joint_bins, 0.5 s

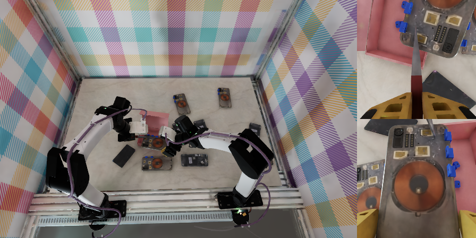R joints 39 101 53 -2 -28 -24, 272 21 73, 13 72 -69, 97 -24 -7, 72. L joints -19 93 72 -57 10 68, 305 173 122, 11 -23 -97, -99 -5 -10, 9. Camera -123 7 965, 51 -6 -86, -8 -100 2

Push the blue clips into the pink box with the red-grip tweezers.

128 129 129 127 128 128 152 128 130 130 128 128 129 0
